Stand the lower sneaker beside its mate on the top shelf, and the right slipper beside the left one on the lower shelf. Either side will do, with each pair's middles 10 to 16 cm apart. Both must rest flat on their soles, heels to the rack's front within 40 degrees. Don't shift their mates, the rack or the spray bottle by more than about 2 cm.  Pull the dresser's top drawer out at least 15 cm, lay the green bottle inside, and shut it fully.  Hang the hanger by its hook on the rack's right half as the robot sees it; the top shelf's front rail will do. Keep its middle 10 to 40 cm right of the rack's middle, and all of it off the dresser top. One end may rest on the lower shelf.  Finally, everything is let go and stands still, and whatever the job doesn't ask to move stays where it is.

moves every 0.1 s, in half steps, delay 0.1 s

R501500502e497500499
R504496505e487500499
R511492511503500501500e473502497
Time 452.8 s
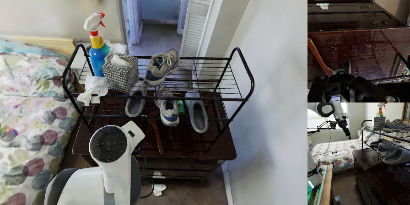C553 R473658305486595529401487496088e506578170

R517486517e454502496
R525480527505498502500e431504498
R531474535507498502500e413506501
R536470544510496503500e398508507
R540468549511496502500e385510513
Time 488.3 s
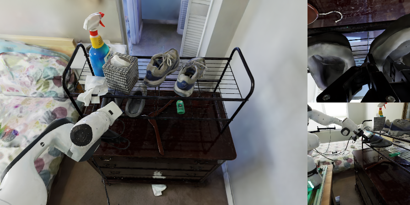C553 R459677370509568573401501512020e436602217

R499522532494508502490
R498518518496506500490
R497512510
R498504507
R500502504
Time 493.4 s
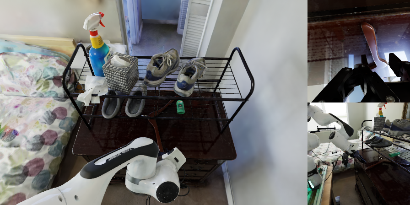C553 R520705324500576565400496505040e444593222

R640554445502500493500e523524639
R638558448502500493500
R637562450
R634570460500500496509
R634576471499500496509
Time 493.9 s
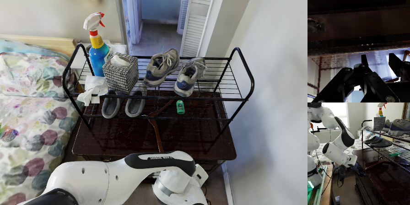C553 R542717312500576565400497504041e451596247

R634584488498500494520e606574674
R635592500497500493512e609594664
R631602512497500493525
R628610516495500493516
R613606515494500496523
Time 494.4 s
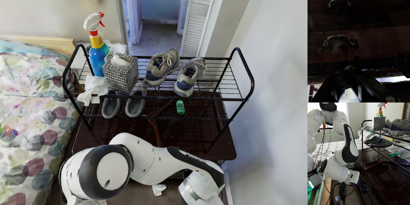C553 R562731310500574567400498503066e471604275

R600600509492500497515
R578582503492500497510
R559564499492500497500
R541544495492500497500
R529530493494500496500
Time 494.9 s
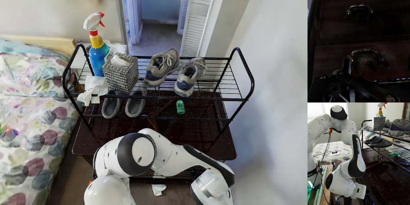C553 R575744313501574567400499503088e484617287

R522522491
R520518490
R519516488
R519516488
R517514489
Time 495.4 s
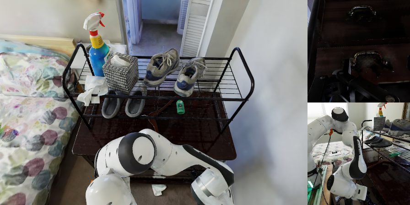C553 R576746313502575566400500502088e484620288

R514512492
R509508495
R504504499
hold
R497496503
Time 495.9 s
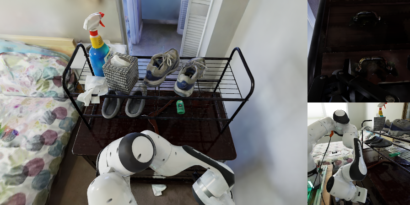C553 R578748312502576565400501502088e484624290

R497496503
R496496501
R496496501
R496496501
R496496501
R496496501
R496496501
R498496501
R498496501
hold
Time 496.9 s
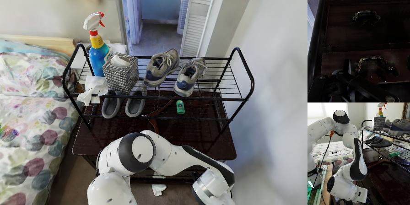C553 R578747312502576565400501503088e484624290

hold
R500498496
R500500496
R500500496
hold
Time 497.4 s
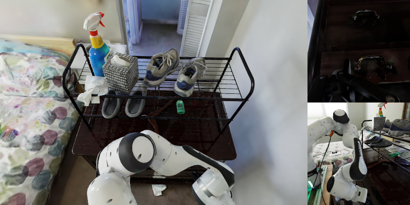C553 R578747312502576565400500503088e484624289

hold
hold
hold
R501516515498500501490
R502532527498498501490
R504544539498498501484
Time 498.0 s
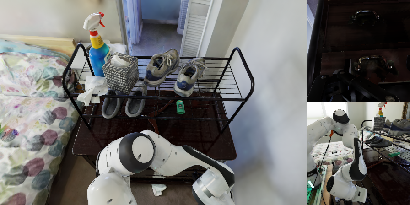C553 R577747312502576565400500503082e484624289

R508552548498500501492
R513544544497500499494e494554513
R517534539e489554511
R517526528
R515524522
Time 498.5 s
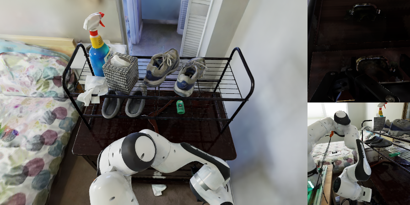C553 R577751320501575566400500502070e484626290

R510522515
R509520512
R505518509
R505518509e482538505
R505518509e482538505
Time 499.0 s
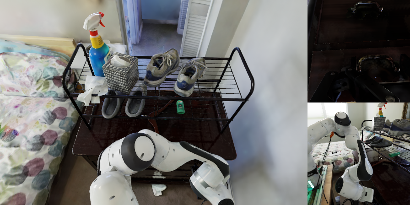C553 R578752322502575566400500502070e484628291

R505518509
R505516507498500501460
R505514507498500501460
R503512503498500501460
R500506504500500500460
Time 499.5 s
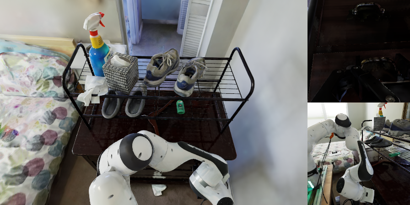C553 R578753322502576565400500503058e483630291

R500506504500500500460
R500506504500500500460
R500506504
R500506504
R500506504
R500506504
R500506504
R500506504
R499504481
R499502458498500501490
R498500432496500501490
R497500407492500501490
R496498382487500501490
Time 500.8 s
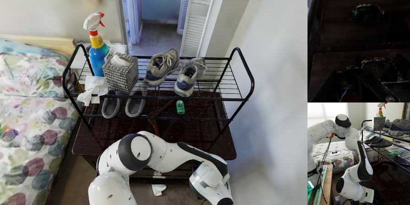C553 R578753321502576565400500503058e482631291

R496498365481500501490
R497498386484500502490e489508498
R497496384479500501490e486510497
R496496382477500502490
R496496394477500502490
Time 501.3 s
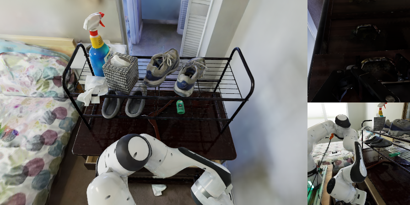C553 R578753306502581559400500503058e481632290

R495496386475500501490
R497496379475500501490
R497496390477500502490
R497496386475500501490
R496496388477500500490
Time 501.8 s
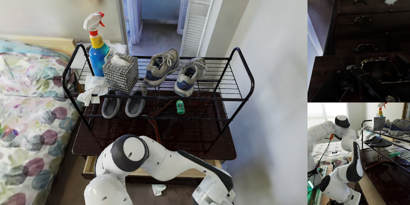C553 R577753292502587549400500503058e478633290

R497496390477500500490
R498496409481500501490
R499496417483500500490
R497496424484500502490
R498496426485500501490
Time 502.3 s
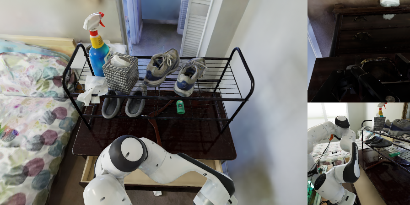C553 R577753281501591541400500503058e478634290

R496496429485500501490
R498496432487500501490
R497496437487500501490
R498496439487500501490
R498496439487500501490
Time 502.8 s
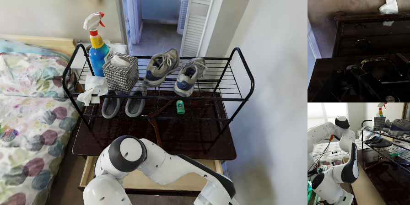C553 R577753276501593537400500503058e477635290

R498496439487500501490
R498496445490500502490
R499496451492500501490
R498496456492500501490
R500496460494500500490
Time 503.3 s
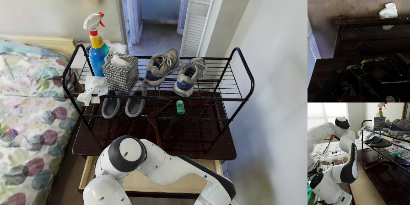C553 R577753274501594534400500503058e477635290

R498496460494500500490
R498496460494500500490
R498496462494500500490
R499498468
R499498475
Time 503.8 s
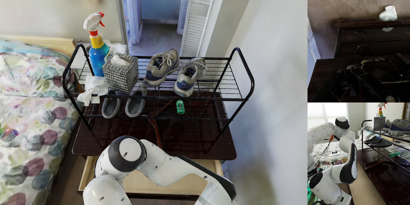C553 R577753271501595532400500503058e477636290

R499498485
R500498494
hold
R500498506
R500498506
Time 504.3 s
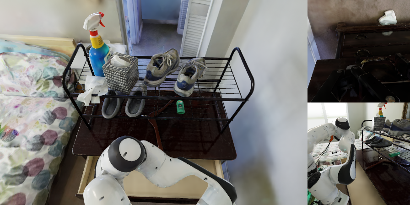C553 R577753268501595531400500503058e477637290

R500498506
R500498506503500501531
R500498506503500501531
R500498506503500501531
R497500510503498501524
R492504512501498504514
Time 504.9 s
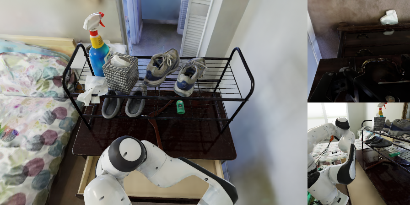C553 R578752267502595531400501504079e477637290

R490506512501498504505
R490506512
R493506509
R494504507
R494504502
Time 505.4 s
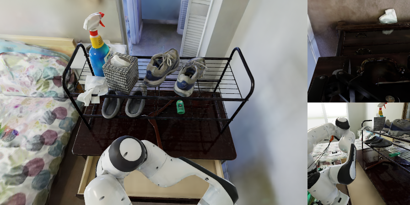C553 R577752268501595532400500502089e477637290

R496504500
R497502499
hold
hold
hold
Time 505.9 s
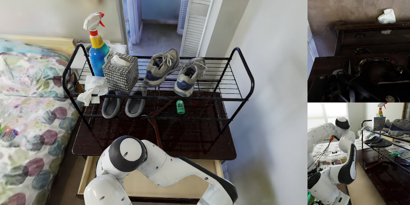C553 R577752269500595532400500502089e477636290

R501468497
R501436497
R490402480504502499500
R475382467510502498500
R454380481517504500500
R442388499519504499500
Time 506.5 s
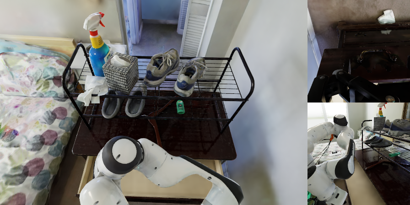C553 R577741265501595531400500502089e474631288

R437400549519502499500
R435410593519502499500e384424403
R435416623517502500500e377434390
R440418630515504499500
R444420628515506499500
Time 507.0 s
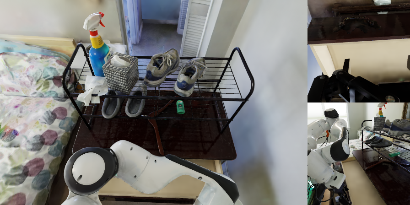C553 R569723277502591542400501504089e459619276

R449420624515506499500
R454420622514508497500
R458420625514508497500
R460418631514508497500e452484418
R460416633516506496500e460488429
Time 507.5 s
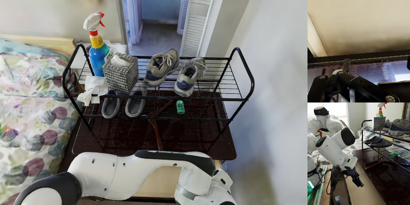C553 R559710301504587550400500507089e444614258

R460416633516506496500
R459416633516506496500
R461418634516504498500
R462416636516502498500
R467416639518498497491
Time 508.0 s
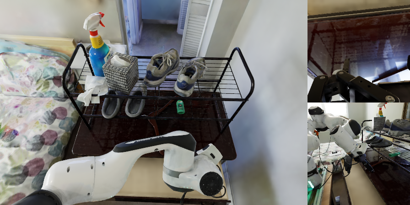C553 R551696325506581558400501509089e439613248

R472416641521494499491
R477420641523488498484e520490525
R485422641525484499492
R492432627523484500487
R494440614522484500494
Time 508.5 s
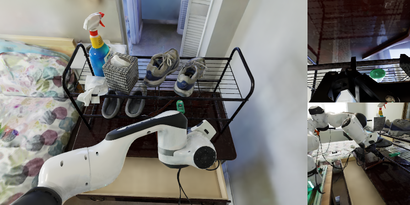C553 R546683348503574567400501504070e440612250

R490458587518486502493
R486472565513488501500
R484484542509490501500
R481492529507492502500
R483496522504492500500
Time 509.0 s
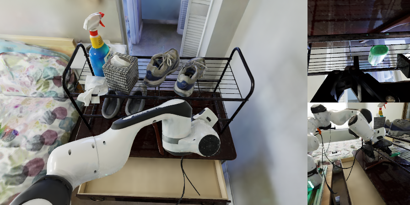C553 R547677360500569572400500500063e445610255

R483498517504492500500
R485498516504494500500
R485496516504494500500
R488498513504496500500
R493498509
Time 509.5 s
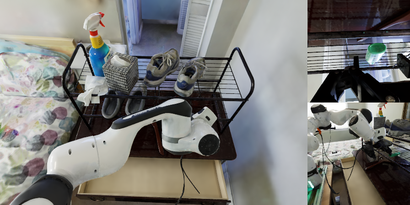C553 R546676361498568573400500498063e445610256

R497498503
R500500500
hold
hold
R497504508500506500500
R492508518500512500500
